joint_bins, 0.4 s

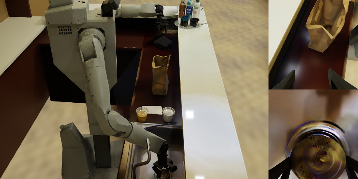R joints -19 -57 64 75 -132 -5 -44, 412 -461 28, 10 -13 -99, -79 -61 0, 79. L joints 20 78 -19 -81 34 0 88, 524 522 547, 9 -70 -71, -99 -12 0, 50. Torso joints -199. Base. Head -6 57. Camera 152 -1655 1495, 5 82 -56, 100 -6 0

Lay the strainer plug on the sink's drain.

140 135 108 123 139 122 127 212 128 128 128 128 128 128 128 140 128 128 128 128 128 128
